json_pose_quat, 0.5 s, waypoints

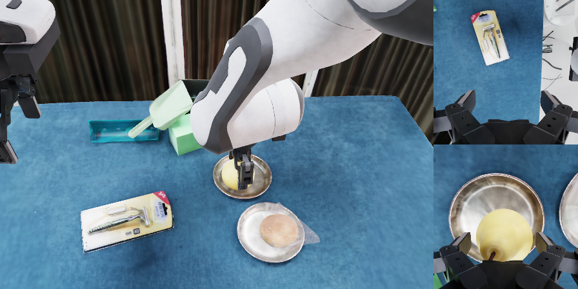R 478 -78 39, -1 -1 -100, -99 -15 1, 85. L 321 254 312, -2 1 -100, -100 2 2, 85. Camera -48 2 669, 70 -4 -72, -4 -100 2
{"right": {"position": [0.478, -0.078, 0.039], "rotation": [0.004, 0.757, -0.654, -0.001], "gripper": 0.085}, "left": {"position": [0.321, 0.254, 0.312], "rotation": [0.006, 0.699, -0.715, -0.010], "gripper": 0.085}}

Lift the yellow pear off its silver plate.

{"right": {"position": [0.476, -0.079, 0.039], "rotation": [0.004, 0.757, -0.653, -0.001]}}
